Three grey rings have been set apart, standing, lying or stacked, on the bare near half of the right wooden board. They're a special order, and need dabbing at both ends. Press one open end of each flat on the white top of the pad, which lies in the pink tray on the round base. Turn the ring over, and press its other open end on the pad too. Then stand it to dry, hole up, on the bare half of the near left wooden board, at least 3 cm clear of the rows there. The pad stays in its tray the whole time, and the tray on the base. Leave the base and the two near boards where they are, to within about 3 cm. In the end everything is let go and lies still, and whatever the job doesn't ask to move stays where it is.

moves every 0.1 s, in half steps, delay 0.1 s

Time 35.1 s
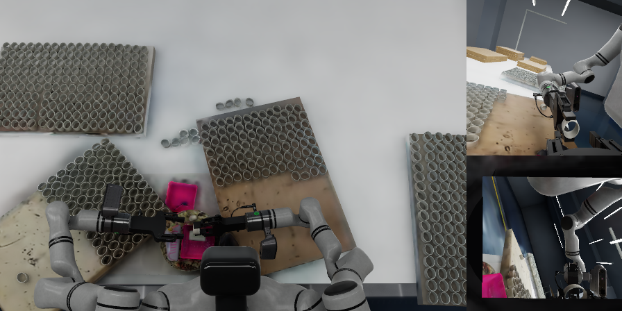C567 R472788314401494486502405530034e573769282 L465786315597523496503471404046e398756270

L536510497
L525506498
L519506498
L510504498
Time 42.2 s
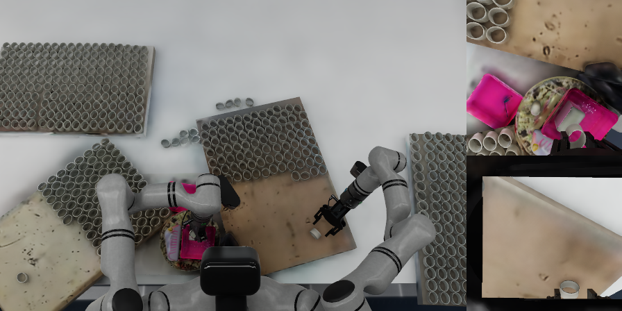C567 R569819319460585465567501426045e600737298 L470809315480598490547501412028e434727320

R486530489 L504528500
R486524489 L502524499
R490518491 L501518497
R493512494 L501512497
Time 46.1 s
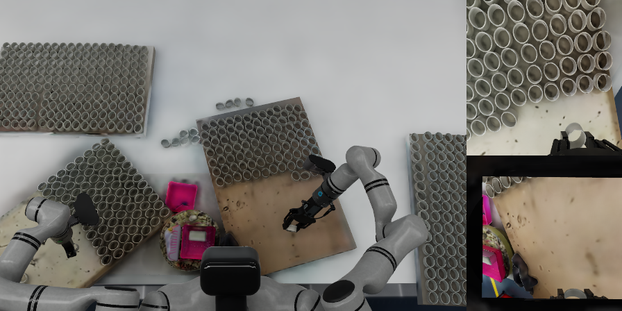C567 R541807318449577462584553494035e597740299 L372810305480598491541500409028e379711264

R437482502528456533500 L392534485
R436482504530456533500 L403538484500498500500
R436484504530458533500 L434542490
R436486504531458534500 L458546495
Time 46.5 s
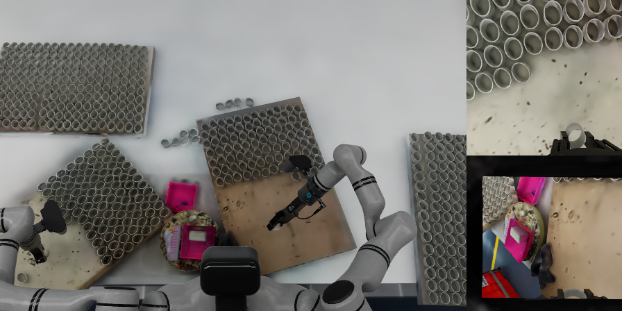C567 R528804319443573461565568534035e592743302 L349817302479597491542500409028e379716263

R437488502530460533500 L483542501
R437488502532460532500 L498534501
R438490504534460533500 L506522504
R438492504534462533500 L503514501e503516497
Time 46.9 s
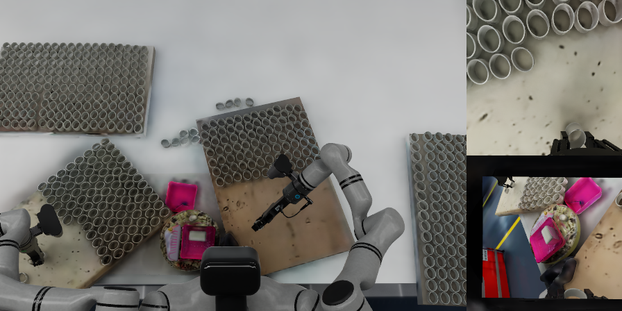C567 R517802319439568460536569563035e587745304 L345824302480598491542500409028e380721264

R438496504534464533500 L502506499
R436496504534464533500 L503504497
R438498504534464533500 L500502496
R438498504537464534500
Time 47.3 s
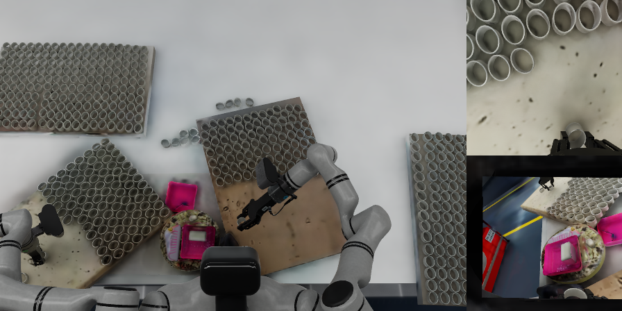C567 R503802321433562460494549587035e579748306 L345825302480598491542500409028e380723264

R438500504539466533500
R436500504539466533500
R444502503533470529500
R450502500528474525500
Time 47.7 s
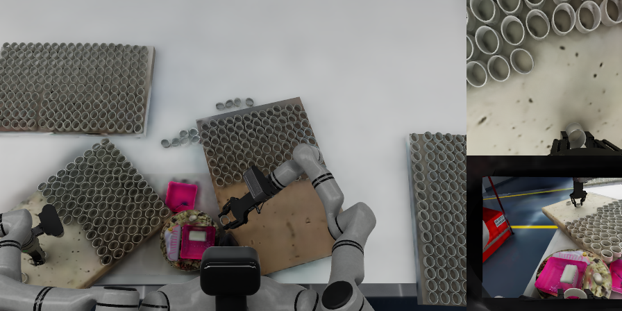C567 R490802322428557460462517591035e571750308 L346825302480598491542500409028e380723264

R465500500519484518500
R478498501511490510500
R491496500504494505500
R496496500
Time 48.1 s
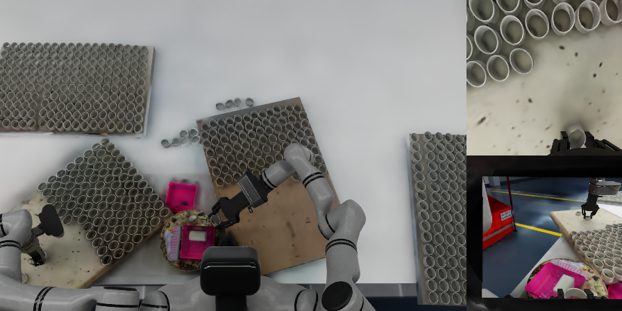C567 R484803323426554459451500587035e566750309 L346825302480598491542500409028e380723264

hold
R501496497
R501496497
R501496497
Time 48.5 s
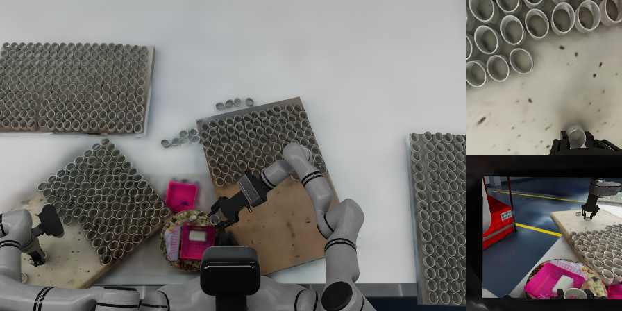C567 R484803323426554459451500587035e565749310 L346825302480598491542500409028e380723264

hold
hold
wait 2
R491504495 L500500500500502500514
R482508488 L500500500500502500513
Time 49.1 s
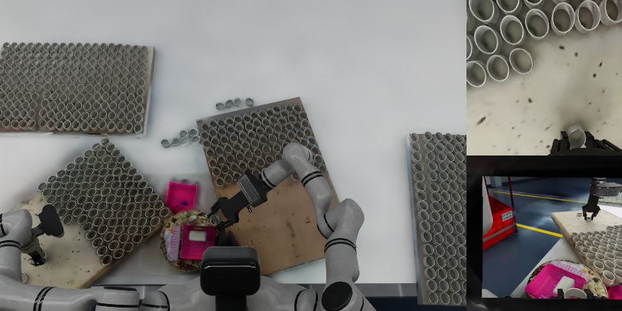C567 R484802322426553458451500587035e565749309 L346825302480598491542500409030e380723264

R466520478 L501500502500500500509
R456526469
R450528466
R450528467
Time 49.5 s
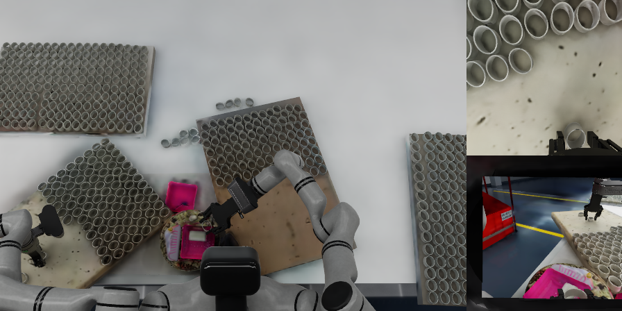C567 R476806318427554458450500587035e562752307 L346825302480598491541500409040e380723264

R466526478
R480524485
R493526494
R497526497
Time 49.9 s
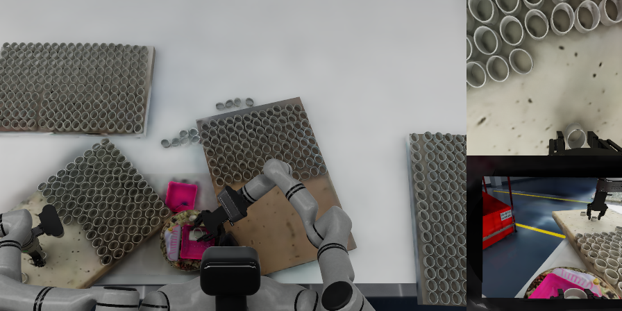C567 R470810314427553458450500587035e559755305 L346825302480598491541500409040e380723264

R499518498
R497512499e504496505
R500508500e507494506
R502504505
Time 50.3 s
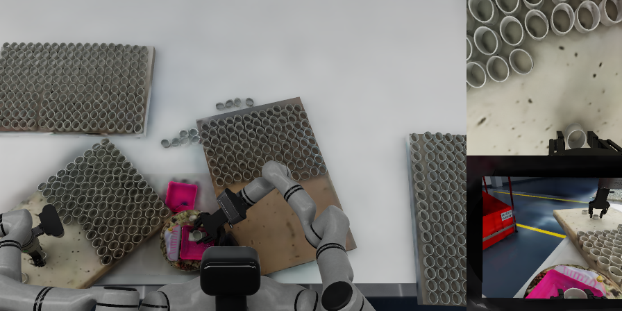C567 R470814313426553458450500587035e558755305 L346825302480598491541500409040e380723264

R502504504
R501504502
R501504502
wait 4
R500496500 L502490499
R500490500 L502482499
R500474500 L506460504
